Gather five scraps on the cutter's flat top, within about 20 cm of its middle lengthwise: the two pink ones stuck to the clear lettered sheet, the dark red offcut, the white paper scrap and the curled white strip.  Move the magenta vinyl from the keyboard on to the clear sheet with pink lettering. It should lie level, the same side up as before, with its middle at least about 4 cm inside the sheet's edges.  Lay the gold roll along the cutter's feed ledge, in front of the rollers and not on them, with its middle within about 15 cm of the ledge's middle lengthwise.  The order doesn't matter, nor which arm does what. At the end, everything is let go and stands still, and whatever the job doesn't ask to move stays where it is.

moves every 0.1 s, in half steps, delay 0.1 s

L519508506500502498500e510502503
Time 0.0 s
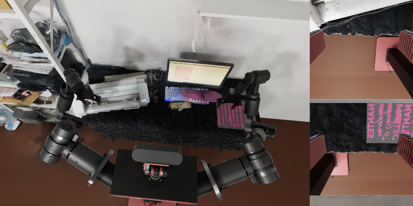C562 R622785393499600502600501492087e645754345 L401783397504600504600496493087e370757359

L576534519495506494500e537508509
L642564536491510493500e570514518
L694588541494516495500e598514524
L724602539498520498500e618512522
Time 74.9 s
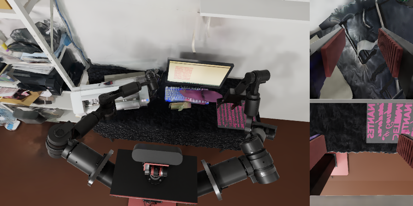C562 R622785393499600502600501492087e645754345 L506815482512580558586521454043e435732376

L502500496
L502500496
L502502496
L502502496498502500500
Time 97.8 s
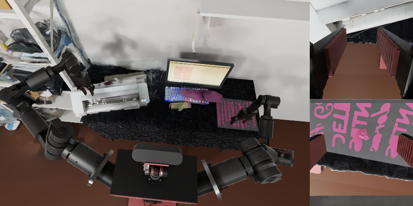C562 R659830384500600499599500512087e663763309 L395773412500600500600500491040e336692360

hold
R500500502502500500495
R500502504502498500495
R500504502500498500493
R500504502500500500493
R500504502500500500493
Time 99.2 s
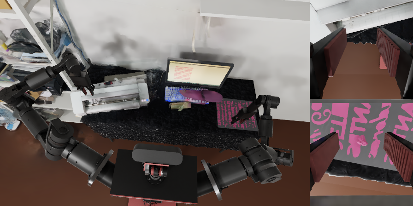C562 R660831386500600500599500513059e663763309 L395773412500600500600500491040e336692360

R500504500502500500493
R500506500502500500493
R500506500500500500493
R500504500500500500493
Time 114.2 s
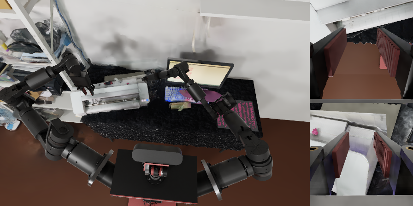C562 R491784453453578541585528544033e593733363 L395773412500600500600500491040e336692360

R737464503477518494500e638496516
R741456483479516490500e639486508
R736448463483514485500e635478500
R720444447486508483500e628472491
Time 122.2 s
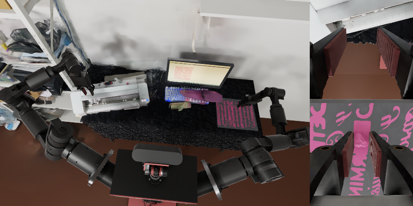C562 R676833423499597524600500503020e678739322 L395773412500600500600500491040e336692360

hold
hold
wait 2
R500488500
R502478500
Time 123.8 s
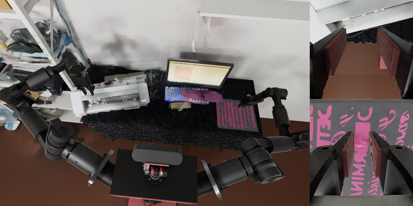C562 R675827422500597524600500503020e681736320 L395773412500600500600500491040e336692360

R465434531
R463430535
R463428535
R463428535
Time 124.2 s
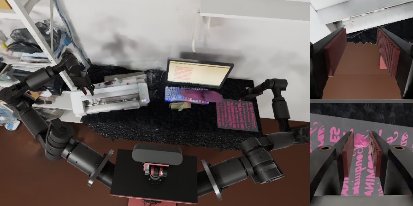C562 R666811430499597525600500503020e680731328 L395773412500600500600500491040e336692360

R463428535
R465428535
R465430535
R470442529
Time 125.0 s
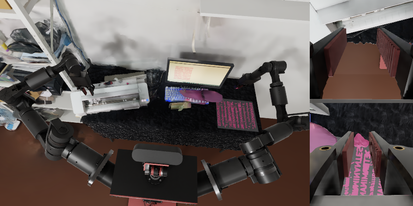C562 R655791440499597526600500504020e675723341 L395773412500600500600500491040e336692360

hold
R482506502e494508503
R436524508501502506500e475530514
R371538515501502512500e448554527
R305540521503500514500e417566543
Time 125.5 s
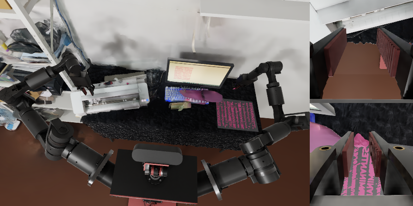C562 R648794440498597526600502501020e670727343 L395773412500600500600500491040e336692360

R251524526505496516500e390568554
R219498522510492517500e368558558
R212468513514490517500e362544554
R235450501513488515500e369526545
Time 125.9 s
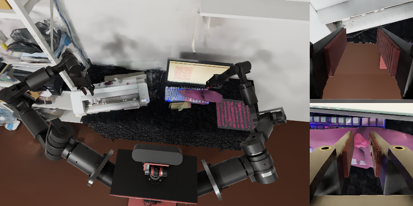C562 R597797445487594530599513502020e649739353 L395773412500600500600500491040e336692360

R287444492513488511500e391510536
R367458492509492507500e431504520
R445482495e472500506
R490496501
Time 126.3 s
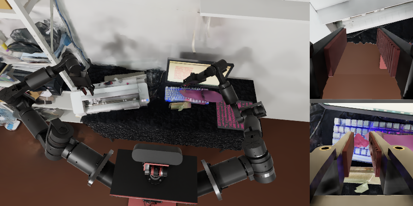C562 R559788443478591536597520510020e630742359 L395773412500600500600500491040e336692360

hold
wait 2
R481500508502498502500e488502501
R422500529507492509500e454506506
R350498549513484515500e413506510
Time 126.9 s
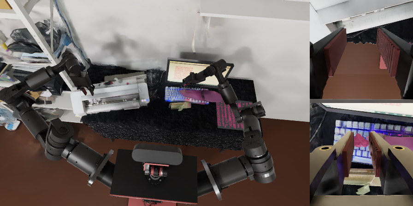C562 R556788446476590537597521511020e626742360 L395773412500600500600500491040e336692360

R288496553517476517500e374500511
R243490540523468516500e350492503
R222484514527466514500e341484492
R226480484527464510500e344474481
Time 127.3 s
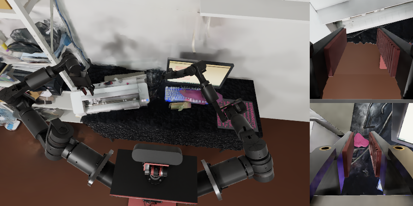C562 R511787456459580544590528533020e601741361 L395773412500600500600500491040e336692360

R252478459526464504500e361466474
R303480451522472502500e393470473
R380486460514482501500e436480479
R454494482506494499500e475492492
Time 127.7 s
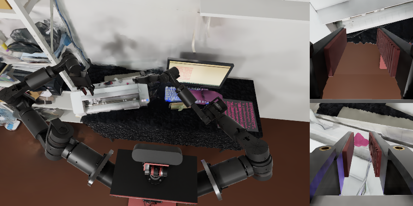C562 R465783449446570546579522558020e576736356 L395773412500600500600500491040e336692360

R492498497
hold
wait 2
R498508500
R498514500
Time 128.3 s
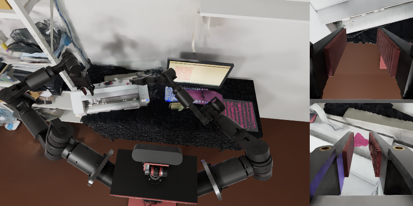C562 R462783448446569547578521559020e574735356 L395773412500600500600500491040e336692360

R500516500
R498516500
R498516500
R500512500e511494507
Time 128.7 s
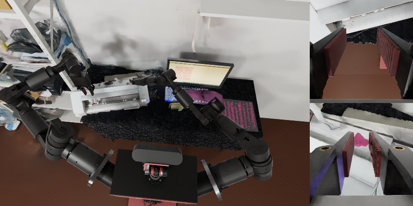C562 R462785449446569548578521559020e574736355 L395773412500600500600500491040e336692360

R500510498e513494509
R502508500
R500506502
R498508502
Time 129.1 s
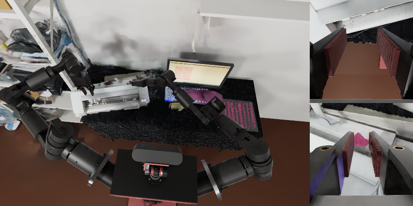C562 R462788448446570547578521559020e575735356 L395773412500600500600500491040e336692360

R498508500
R498506500
R498506502
R500506500e507492507
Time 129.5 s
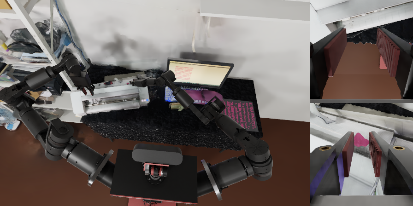C562 R462790449446570548578521559020e575735356 L395773412500600500600500491040e336692360

R498504500e509490509
R498504500
R500504502
R500504502
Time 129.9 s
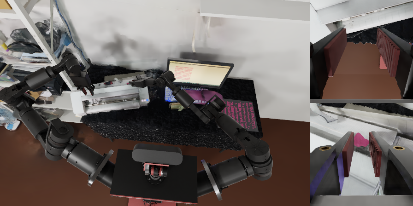C562 R461790448446570547578521559020e575734357 L395773412500600500600500491040e336692360

R500504502
R498504500
R498506500
R500506502
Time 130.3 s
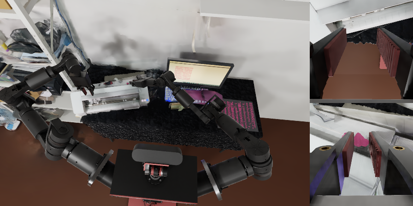C562 R462791449446570547578521559020e575734357 L395773412500600500600500491040e336692360

R498504500
Re505492508
Re507492507
hold
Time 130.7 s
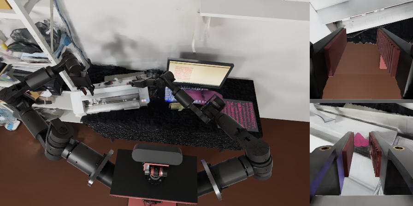C562 R461792449446569548578521559020e575733357 L395773412500600500600500491040e336692360

hold
hold
R500502500500498500514
R500502500500498500511
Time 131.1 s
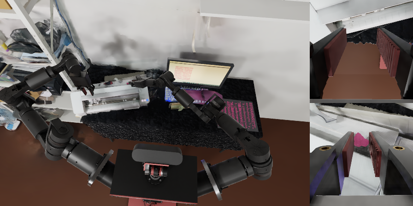C562 R460792449445569547578521559021e575733357 L395773412500600500600500491040e336692360

R502500500498500500508
hold
hold
hold
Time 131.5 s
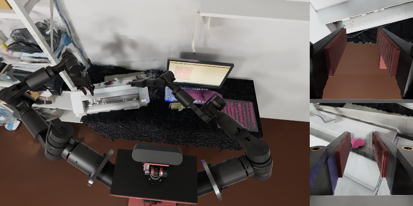C562 R461792449445569547578521559029e576733358 L395773412500600500600500491040e336692360

R511478491
R523456484
R537436491
R548426500
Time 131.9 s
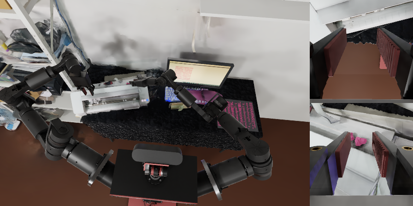C562 R464786447445570546578521559029e580733359 L395773412500600500600500491040e336692360

R543436506502500500535
R535448511502500500535
R519472508500500500525
R506492503500502502507
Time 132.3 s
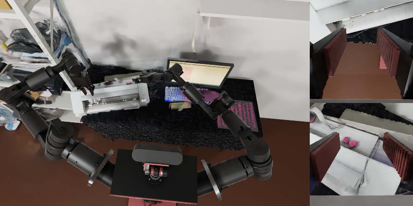C562 R472775447446570547578520560060e587732363 L395773412500600500600500491040e336692360

hold
hold
hold
R504502502500498498500e502498502
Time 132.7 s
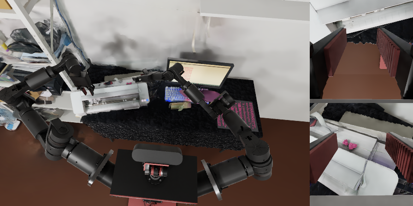C562 R472773448445569547578521559063e588732363 L395773412500600500600500491040e336692360

R516508505502494496500e514504503
R533518507506490495500e530510503
R549528510509488493500e549518504
R565538510511484489500e560520503
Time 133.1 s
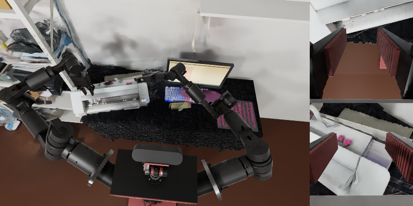C562 R477776448445570546575517564063e592734363 L395773412500600500600500491040e336692360

R577544505511480485500e570520502
R588552500513476485500e582520499
R596558494515472483500e594522494
R603564485514472481500e597518488
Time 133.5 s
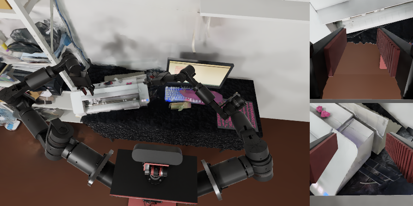C562 R492785449444571543562501578063e607738363 L395773412500600500600500491040e336692360

R604564473514470481500e601514483
R607566463514468481500e605510479
R608564454512466481500e602504475
R606564445510466481500e598498471
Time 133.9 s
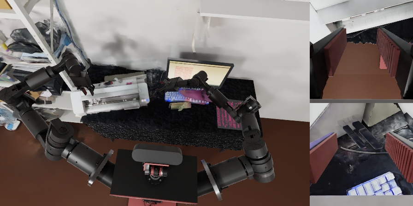C562 R513798442445574538539483590063e628740360 L395773412500600500600500491040e336692360

R599560441509466483500e592492470
R593556436507468483500e584488469
R587550434507472485500e576486469
R575542435505472488500e568484470
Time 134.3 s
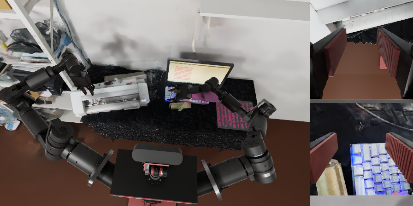C562 R533810430446579529512472595063e646739354 L395773412500600500600500491040e336692360

R565536440503476488500e554482475
R552528451503482492500e544484480
R537520461501486494500e533488483
R522512476500492496500e517492490
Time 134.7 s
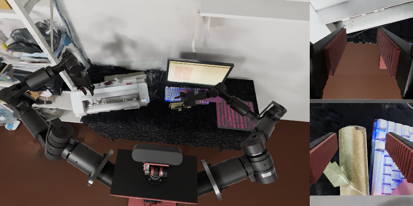C562 R545816418447582523493469595063e656736349 L395773412500600500600500491040e336692360

R509504491e508496497
hold
hold
hold
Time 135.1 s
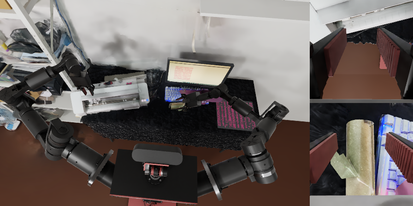C562 R547817416447582522490469595063e658735348 L395773412500600500600500491040e336692360

hold
R498502500
R498504500
R500504500
R498504500
R498506502
R498506502
R498504502
R498504500
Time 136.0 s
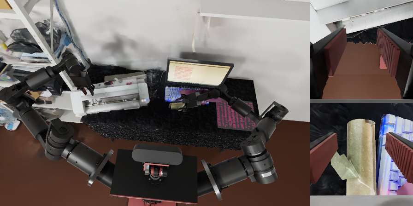C562 R546818416447582521490469595063e658735348 L395773412500600500600500491040e336692360

R498506500
R500506502
R500506502
R498504502
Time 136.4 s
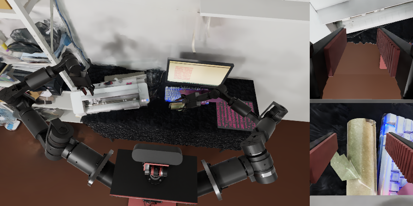C562 R546819416447582521490469595063e658736348 L395773412500600500600500491040e336692360

R496504500
R498506500
R498504502
R498504502
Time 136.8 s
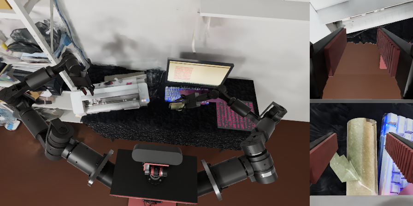C562 R546820416447582521490469595063e657736348 L395773412500600500600500491040e336692360

R498506502
R498506502
R500504502
R500504500
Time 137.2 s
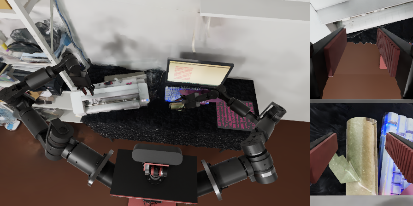C562 R546821417447582521490469595063e657737348 L395773412500600500600500491040e336692360

R498506500
R498506502
R498506502
R498504502
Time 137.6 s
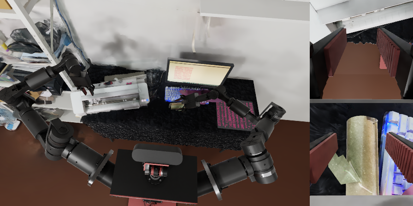C562 R546822417447582521490469595063e656737348 L395773412500600500600500491040e336692360

R498504502
R498504500
R498504500
R498504502
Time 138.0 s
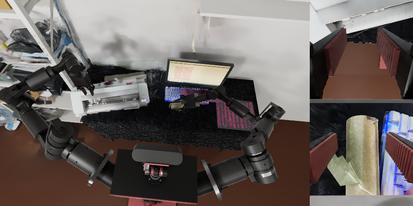C562 R545823417447582521490469595063e656738348 L395773412500600500600500491040e336692360

R496504502
R496506502
R496504500
R498504500
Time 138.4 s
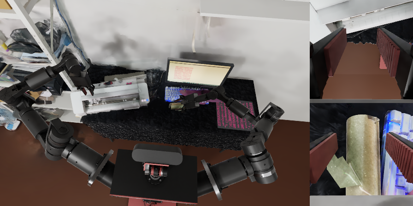C562 R545824417447582521490469595063e655739348 L395773412500600500600500491040e336692360

R498504502
R496504502
R496504502
R496504502
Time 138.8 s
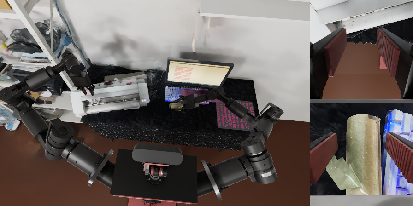C562 R544825417447582521490469595063e654739348 L395773412500600500600500491040e336692360

R496504500
R496504500
R496504502
R498504502
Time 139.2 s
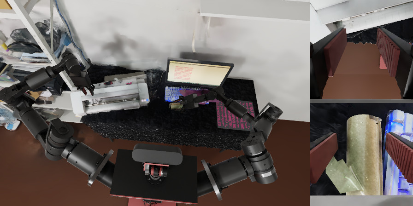C562 R544826417447582521490469595063e654740348 L395773412500600500600500491040e336692360

R498504502
R496504502
R496504502
R496504500
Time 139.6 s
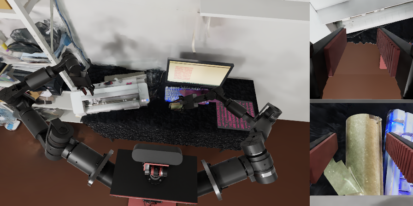C562 R543827418447582521490469595063e653740348 L395773412500600500600500491040e336692360

R496504500
R496504502
R496504502
R496504502
